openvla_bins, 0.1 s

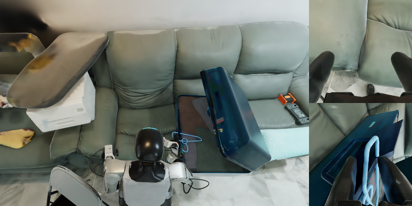R 146 250 1262, 16 -37 91, 28 -87 -41, 29. L -310 341 1246, -17 -22 96, 98 -9 16, 78. Camera 1846, -1 -54 -84

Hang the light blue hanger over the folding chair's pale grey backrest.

128 127 130 128 128 128 97 128 128 128 128 128 128 255
